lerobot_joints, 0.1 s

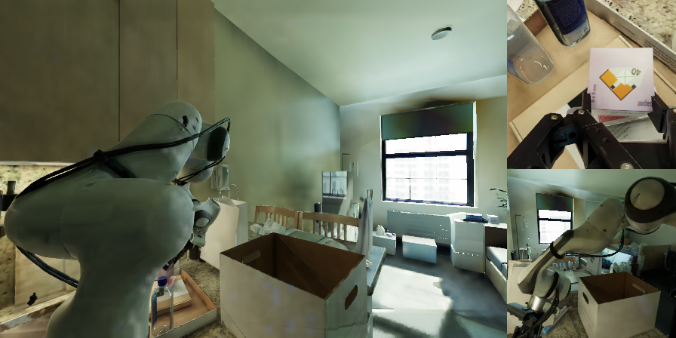R joints 24 46 20 -102 38 140 72, 404 511 127, -38 48 -79, 87 48 -13, 57. Camera -105 -336 541, 80 59 1, 59 -80 -1
{"j1.pos": 23.7, "j2.pos": 46.0, "j3.pos": 20.2, "j4.pos": -102.2, "j5.pos": 37.5, "j6.pos": 140.2, "j7.pos": 71.5, "grip.pos": 64}

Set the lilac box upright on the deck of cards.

{"j1.pos": 25.9, "j2.pos": 48.9, "j3.pos": 18.5, "j4.pos": -99.3, "j5.pos": 35.7, "j6.pos": 140.9, "j7.pos": 74.0, "grip.pos": 19}
